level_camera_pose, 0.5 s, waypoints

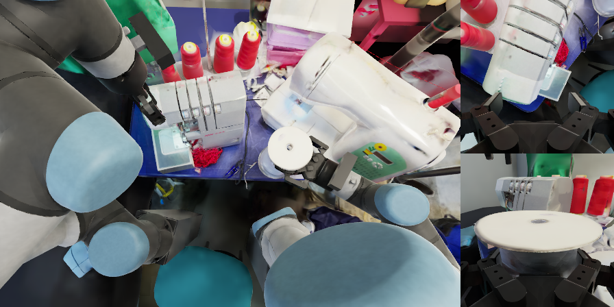R 156 587 157, -83 14 54, 54 0 84, 82. L -170 432 220, 2 100 2, 56 0 -83, 85. Camera 1112, 1 97 25, 100 -1 0
R539647289417514554554500584082 L457608305502600502556500417085

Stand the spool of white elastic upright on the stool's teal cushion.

R508639270401514498498500600042
